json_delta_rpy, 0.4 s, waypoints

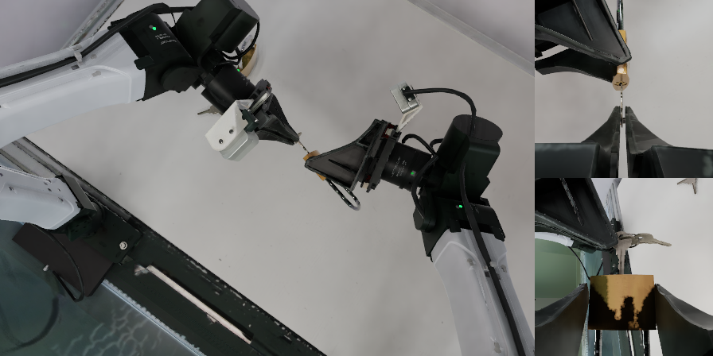R 303 5 183, -12 97 -22, 46 -14 -88, 56. L 298 65 198, -6 -93 -35, -84 24 -48, 1. Camera 142 3 749, 15 10 -98, 57 -82 1

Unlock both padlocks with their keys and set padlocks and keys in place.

{"right": {"position": {"x": -0.3, "y": 0.2, "z": 0.2}, "rotation": {"roll": 0.0, "pitch": -0.1, "yaw": 0.0}, "grip": 0.18}, "left": {"position": {"x": 1.1, "y": 2.0, "z": -2.5}, "rotation": {"roll": 1.3, "pitch": -0.8, "yaw": 1.6}, "grip": 0.00}}
